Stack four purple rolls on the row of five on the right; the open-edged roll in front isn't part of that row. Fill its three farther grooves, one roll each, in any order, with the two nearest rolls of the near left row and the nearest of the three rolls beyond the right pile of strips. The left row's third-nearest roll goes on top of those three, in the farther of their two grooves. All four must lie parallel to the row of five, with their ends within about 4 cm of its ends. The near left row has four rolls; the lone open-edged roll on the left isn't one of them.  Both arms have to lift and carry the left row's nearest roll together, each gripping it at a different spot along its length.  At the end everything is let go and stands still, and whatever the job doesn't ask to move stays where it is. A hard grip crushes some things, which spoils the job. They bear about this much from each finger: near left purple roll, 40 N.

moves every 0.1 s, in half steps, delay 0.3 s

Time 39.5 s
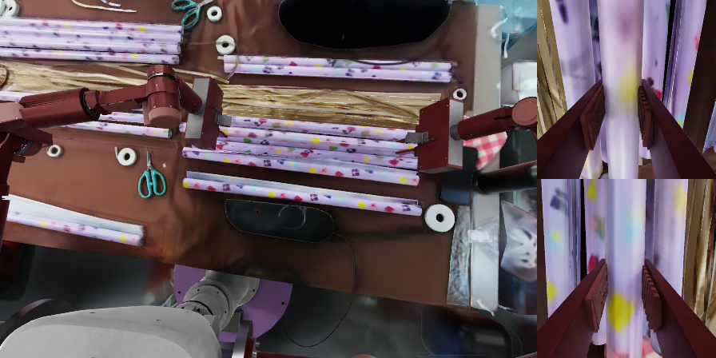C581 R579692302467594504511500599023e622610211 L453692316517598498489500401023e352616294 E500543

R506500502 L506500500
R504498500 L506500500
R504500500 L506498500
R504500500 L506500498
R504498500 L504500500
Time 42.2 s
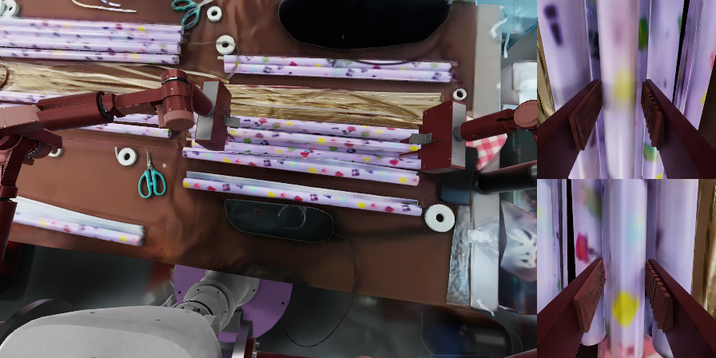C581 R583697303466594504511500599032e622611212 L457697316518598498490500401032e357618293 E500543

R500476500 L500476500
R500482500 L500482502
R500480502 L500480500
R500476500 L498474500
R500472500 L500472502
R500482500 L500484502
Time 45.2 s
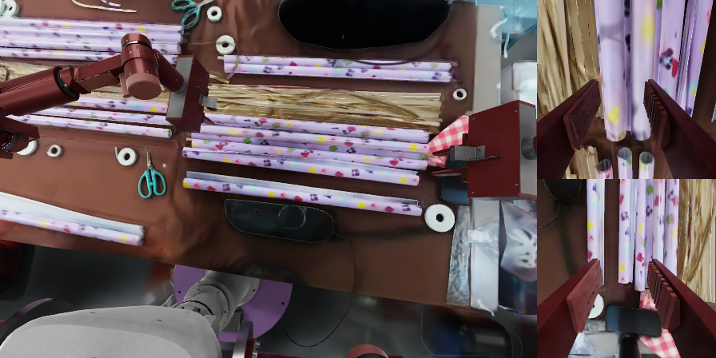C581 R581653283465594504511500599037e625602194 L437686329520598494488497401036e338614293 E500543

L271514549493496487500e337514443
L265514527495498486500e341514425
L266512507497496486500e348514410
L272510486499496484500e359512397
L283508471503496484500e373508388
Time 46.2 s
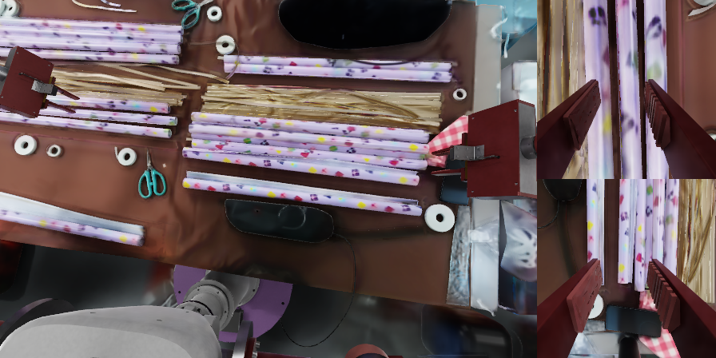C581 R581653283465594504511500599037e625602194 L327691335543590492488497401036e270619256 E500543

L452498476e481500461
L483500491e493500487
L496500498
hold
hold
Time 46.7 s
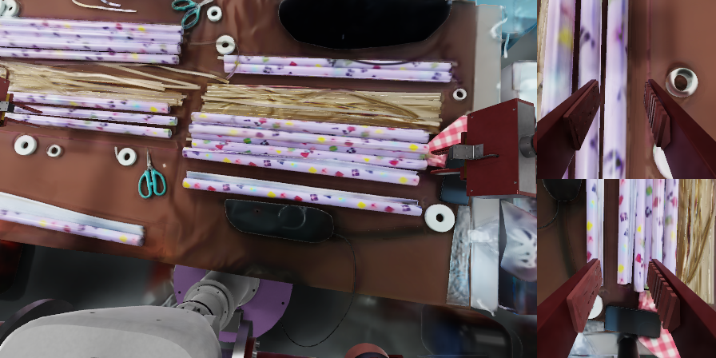C581 R581653284465594504510500599037e625602195 L308691326547588496491500400036e260619240 E500543

hold
L502512504
L500522506500502500500
L500528506
L502528506500502500500
L502526504
L504526500
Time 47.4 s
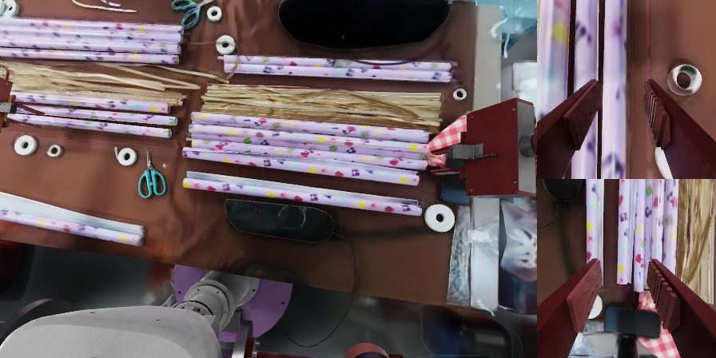C581 R581653284465594504510500599037e625602195 L308694327547588495490500401036e261620241 E500543

L512520499
L518516499
L520512498
L520512497
L514516497
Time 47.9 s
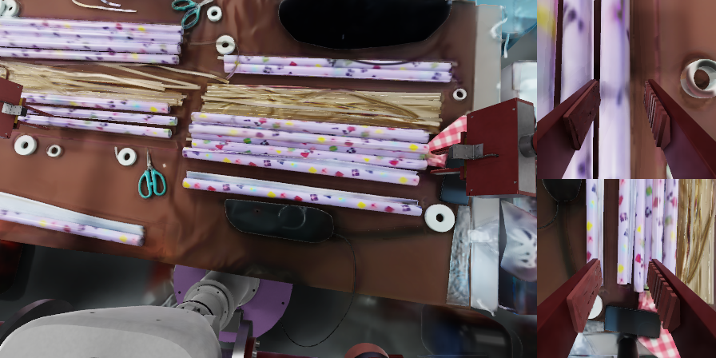C581 R581653284465594504510500599037e625602195 L310700327547588496489501401036e262621242 E500543

L510518497
L506510498500500500495
L502502500500500500495
L500500500500500500490
L500500500500500500490
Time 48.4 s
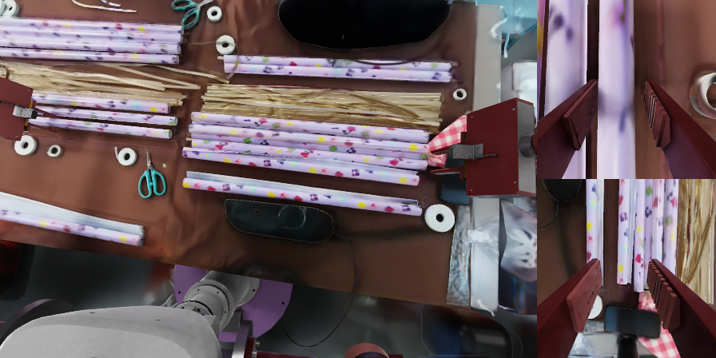C581 R581653284465594504510500599037e625602195 L313703326547588495489501401034e262622242 E500543

L500500500500500500490
L500500500500500500490
L500500502500500500490
L500500502500500500490
L500500500500500500495
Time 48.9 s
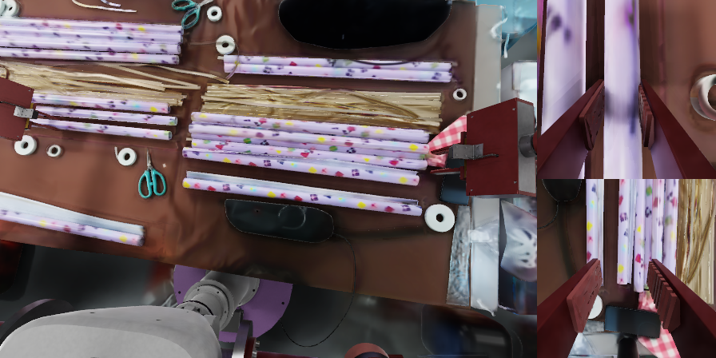C581 R581653284465594504510500599037e625602195 L314703326547588495489501401023e262622242 E500543

L500500500500500500495
L500488500500500500495
L500476500500500500505
L500472500
L500472502
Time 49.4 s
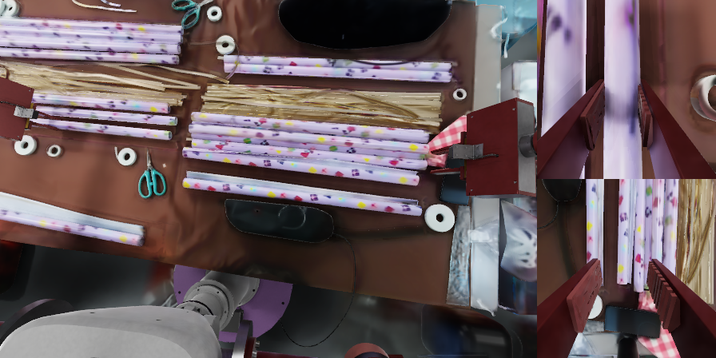C581 R581653284465594504510500599037e625602195 L314703326547588495489500401023e262622242 E500543

L500472502
L500470502
L500470502
L500472500
L500470500
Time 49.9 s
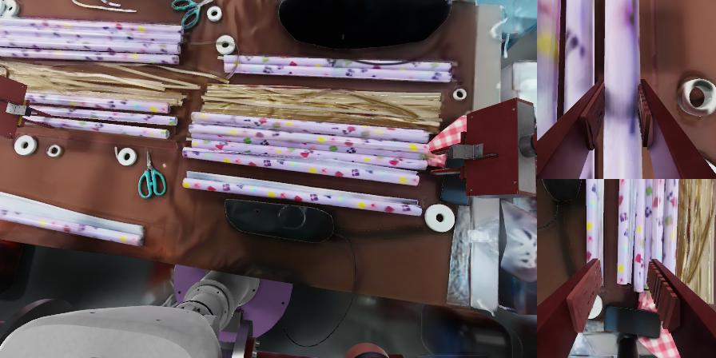C581 R581653284465594504510500599037e625602195 L314696326547588495488500401023e261621242 E500543

L500470502
L500482502
L500482502
L500474500
L500470500
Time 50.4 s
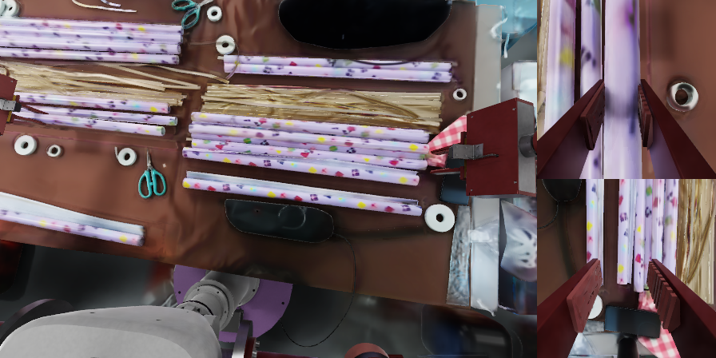C581 R581653284465594504510500599037e625602195 L314689327547588495488500401023e261619242 E500543

L500480502
L500492502
hold
hold
hold
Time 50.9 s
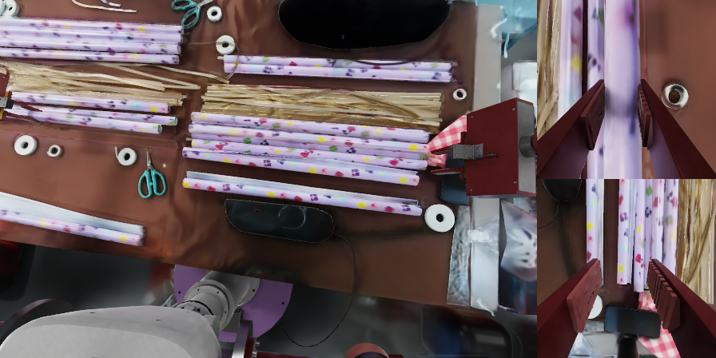C581 R581653284465594504510500599037e625602195 L314685326547588495488500401023e261618242 E500543

L506500504e503500508
L529500518e512498523
L557500534e523498544
L588500550e537496565
L619498559498502498500e552492582
L647496563e567490595
L673496563498500500500e584488600
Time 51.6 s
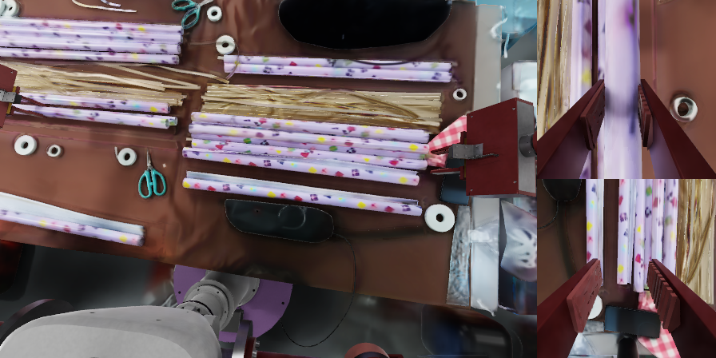C581 R581653284465594504510500599037e625602195 L324684333547588495489500401023e267617250 E500543

L695494558e600484603
L714492546e616480602
L731492533e632476597
L742492514500502500500e645474587
L750492493e658470574
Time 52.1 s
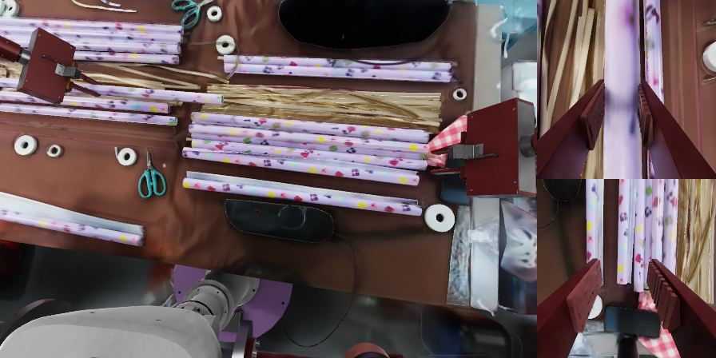C581 R581653284465594504510500599037e625602195 L371683348548588494490498401023e290614274 E500543

L749492471e665470558
L745494454500502502500e672470541
L738498434e672472525
L726500417e667474508
L708502406504502500500e656476492
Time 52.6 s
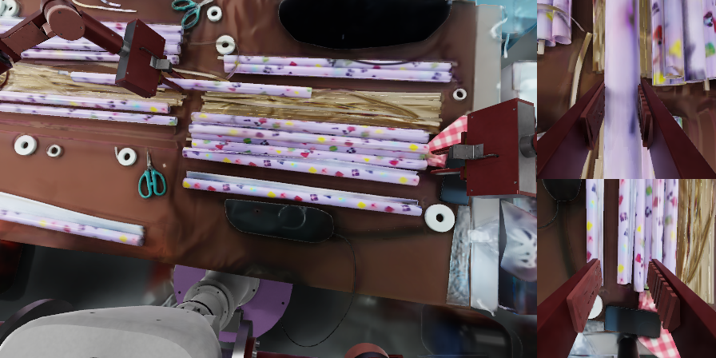C581 R581653284465594504510500599037e625602195 L435682346547588493491497400023e329607291 E500543

L689506397e645480479
L667510395e632484472
L641510399e616488465
L615510409502502500500e596490465
L590510423e574494468
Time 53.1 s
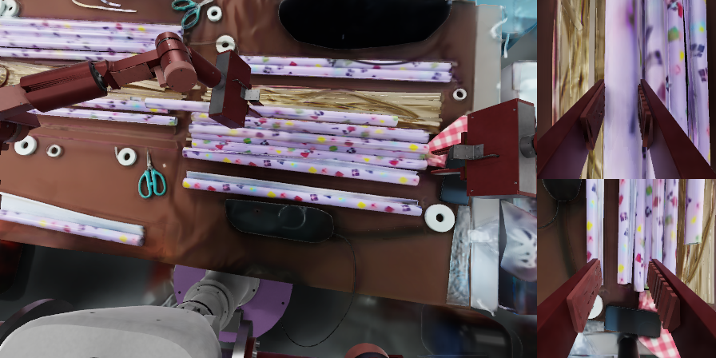C581 R581653284465594504510500599037e625602194 L488683321547588494491498400023e367601291 E500543

L562508441e552496476
L535506465e529498486
L513502489e510498495
hold
hold
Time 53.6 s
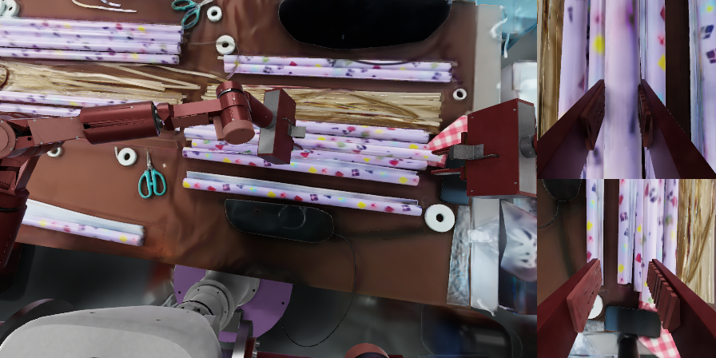C581 R581653284465594504510500599037e625602194 L509685303547588494489499401023e387600284 E500543

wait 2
L500504502510500499500
L500510502520500496500
L500516504528502496500
L499520508534502497500
L499520508532500498500
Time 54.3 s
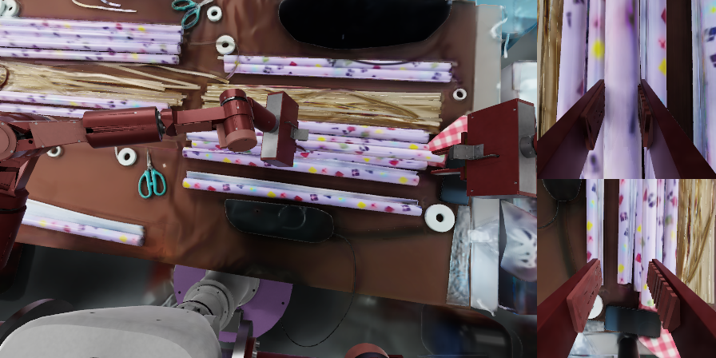C581 R581653284465594504510500599037e625602194 L510686303548588500490506401023e388596283 E500543

L498520504526502498500e519466481
L500520504518502499500e510494493
L502520500510502499500
L500520500508502499500
L500520500508500499500
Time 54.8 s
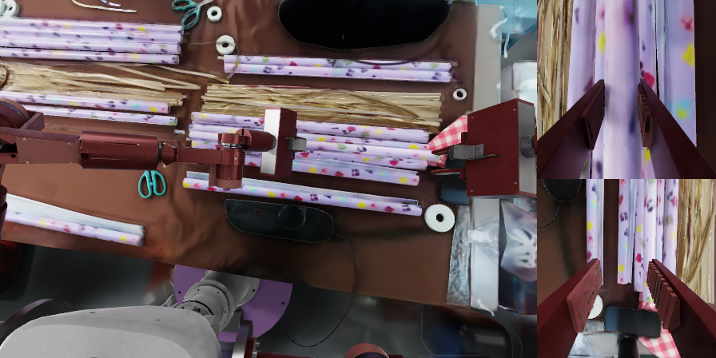C581 R581653284465594504510500599037e625602194 L509692305550584521491530405023e391586279 E500543

L500510500504500500514e498512504
L500502500502502500509e489518513
hold
hold
hold
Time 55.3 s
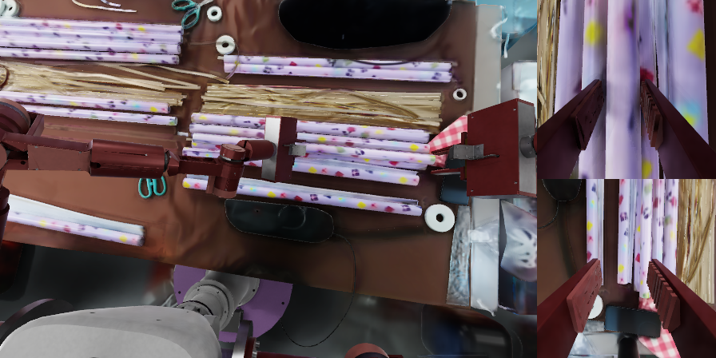C581 R581653284465594504510500599037e625602194 L510696304551582524490534406033e393586278 E500543

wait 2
L500488496
L497478492
L500472494e481506511
L500470496e477514516
L500476496
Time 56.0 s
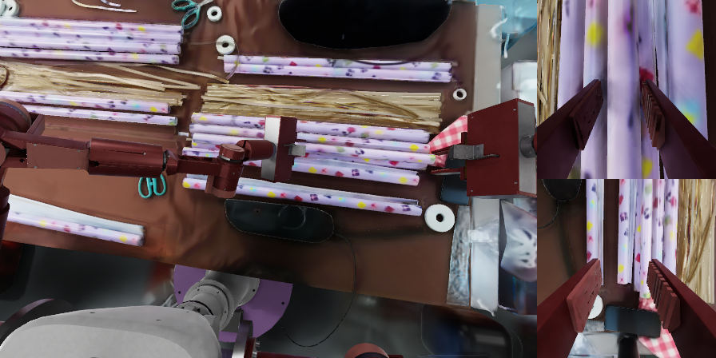C581 R581653284465594504510500599037e625602194 L510694304551582525490534407032e391587279 E500543

L500474498500500500505
L500472500500500500505
L500474502e485512511
L500488500e487518511
hold
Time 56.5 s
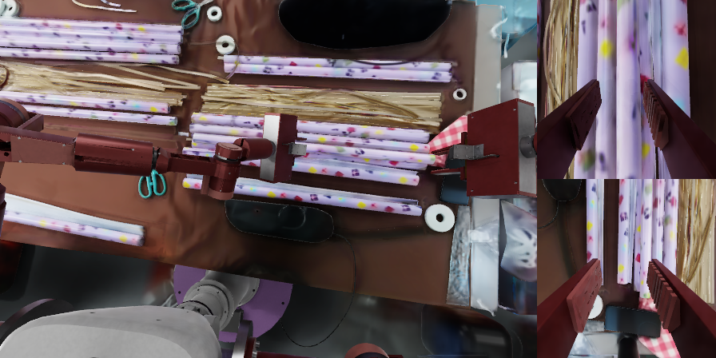C581 R581653284465594504510500599037e625602194 L510686303551582525490534407036e388586281 E500543

hold
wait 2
L494498506e496500502
L482492525498498502500e483502509
L464486551498494502500e465506519
L441482575498492502500e444510526
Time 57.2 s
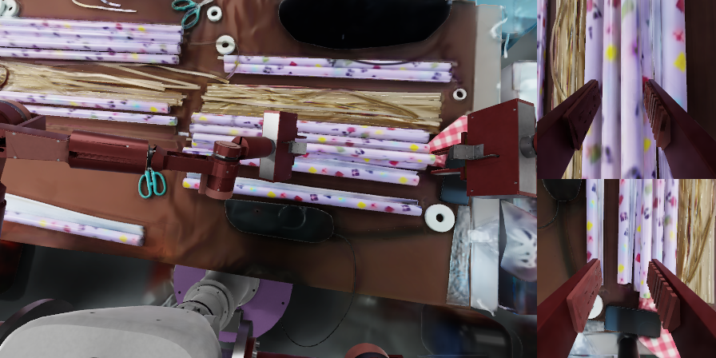C581 R581653284465594504510500599037e625602194 L509685304551582525490534407036e384588283 E500543

L417482593498492504500e424514532
L394482606496490506500e408518533
L372486612494490506500e396524532
L346492616490490507500e378530529
L322500614488490507500e365536522
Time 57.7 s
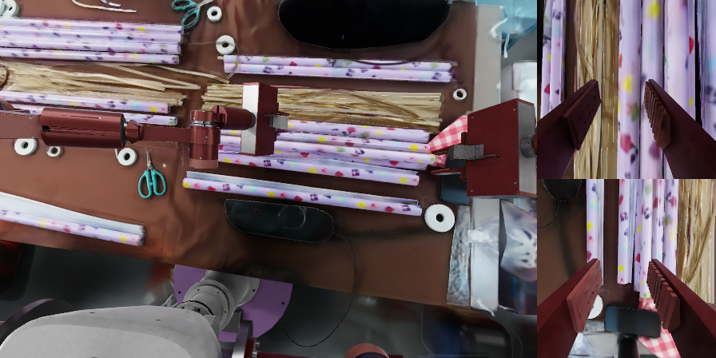C581 R581653284465594504510500599037e625602194 L491680324546585526494533406036e368591289 E500543

L303506603486492505500e356542511
L286514587484494503500e349546497
L273522570482494503500e346548484
L265528548482496501500e349550469
L261530526482498499500e350550455
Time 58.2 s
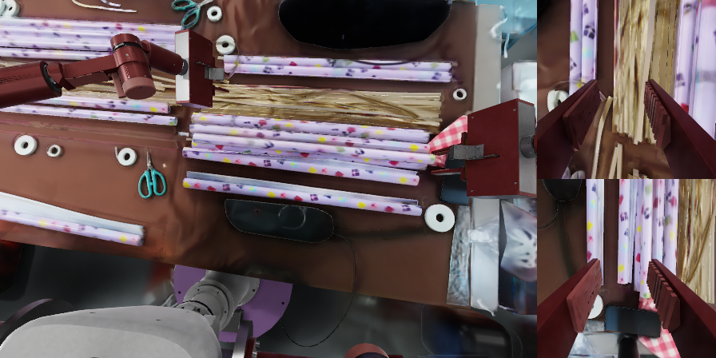C581 R581653283465594504510500599037e625602194 L444681352540590520497523403037e335600292 E500543

L264530506482500495500e357548441
L270526486483502493500e366544430
L281524469485502491500e375538419
L296520454487502491500e389532414
L315514446491502491500e403528411
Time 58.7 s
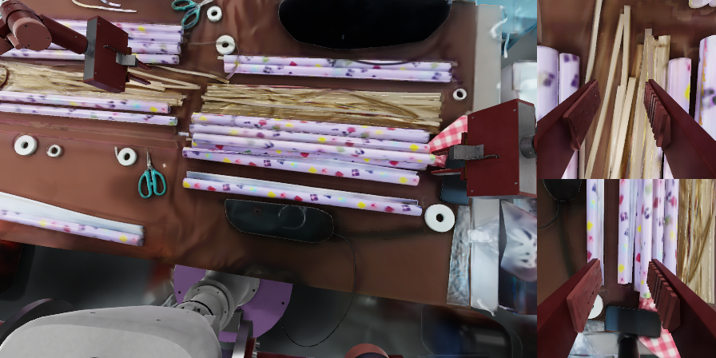C581 R581653283465594504510500599037e625602194 L382688357541591505496508400037e298612281 E500543

L335508441493502488500e415522412
L357504439495502488500e429516417
L381502443497502490500e444510428
L408500451499502492500e459508441
L435498463e473504456
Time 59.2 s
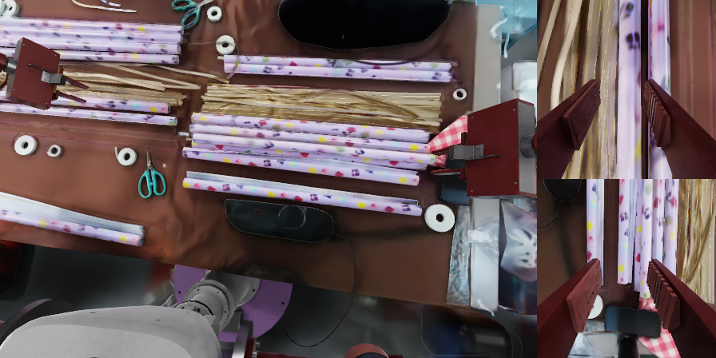C581 R581653284465594504510500599037e625602194 L336691343549587497492501400037e274619260 E500543

L462498479e484502475
L485498493e495500492
hold
hold
hold
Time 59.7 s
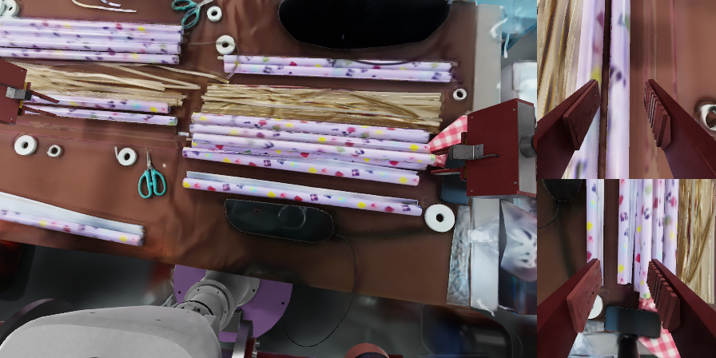C581 R581653284465594504510500599037e625602195 L320691335552585496492501400037e265621249 E500543

hold
L500512502500502498500
L500522502
L500526502
L500526504
L500526502
L502524500
L502524500
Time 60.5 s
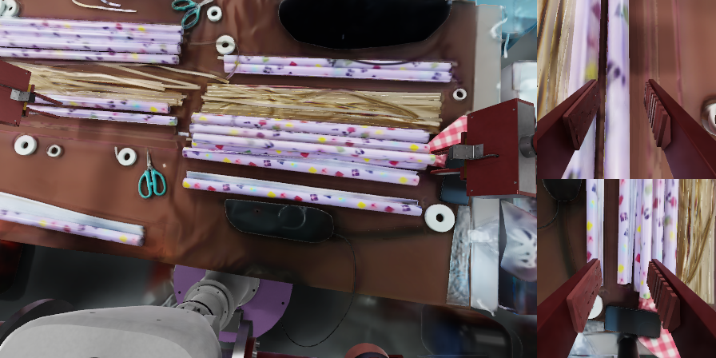C581 R581653284465594504510500599037e625602195 L320696335553585495491501400037e266622250 E500543

L500524500
L500522500
L500522500
L500512500500502500495
L502504498500502500495
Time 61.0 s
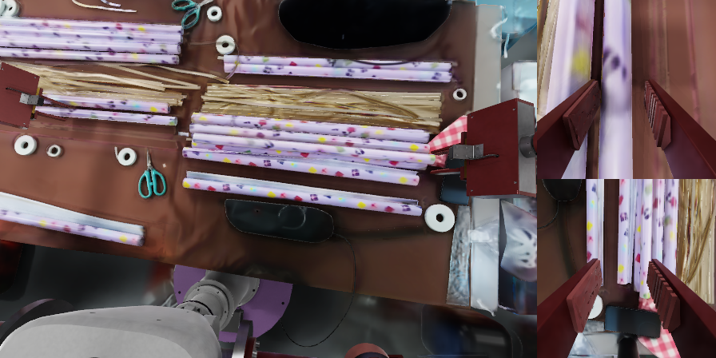C581 R581653284465594504510500599037e625602195 L321702335553585496491501400037e267624250 E500543

L502500500500500500490
L500498500500500500490
L500498500500500500490
L500500502500500500490
L500500500500500500490
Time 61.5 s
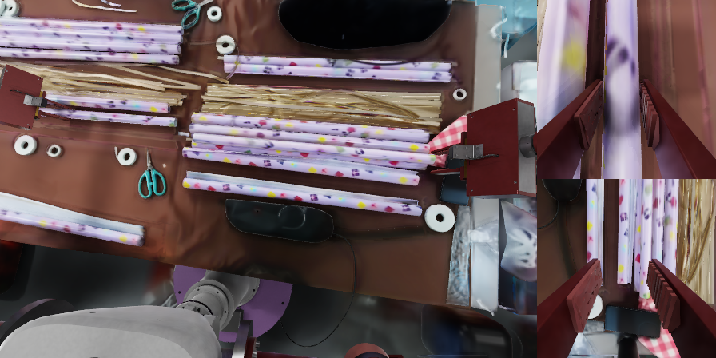C581 R581653284465594504510500599037e625602195 L321704336553585495490501401026e267624251 E500543

L500500500500500500490
L498500500500500500495
L500498500500500500495
L500486500500500500495
L500476500500500500505
